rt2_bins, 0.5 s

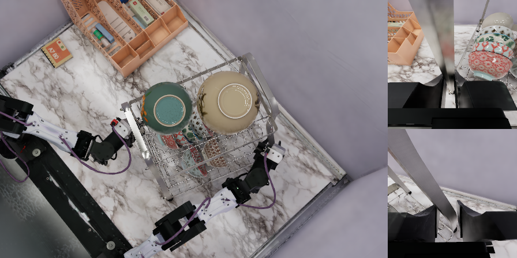R 638 -324 144, 94 33 -7, 33 -94 1, 33. L 343 26 142, 99 12 -12, 12 -99 -2, 16. Camera 222 -401 1592, 16 19 -97, 75 -66 0

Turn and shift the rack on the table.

0 124 121 126 126 121 115 189 132 128 125 128 132 124 252
